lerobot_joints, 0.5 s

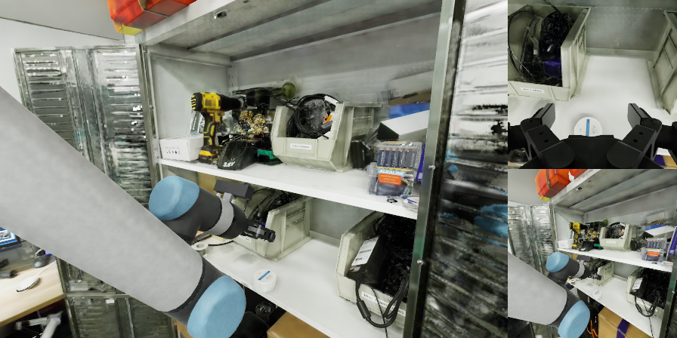R joints -189 -60 114 -198 -82 -5, 720 54 181, 82 0 -57, 0 -100 0, 85. Camera 254 -301 473, 77 60 -21, 60 -80 -3
{"j1.pos": -189.1, "j2.pos": -60.3, "j3.pos": 113.7, "j4.pos": -198.2, "j5.pos": -82.4, "j6.pos": -5.2, "grip.pos": 100}

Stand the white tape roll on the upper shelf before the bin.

{"j1.pos": -188.0, "j2.pos": -42.4, "j3.pos": 111.7, "j4.pos": -214.0, "j5.pos": -83.3, "j6.pos": -4.5, "grip.pos": 99}
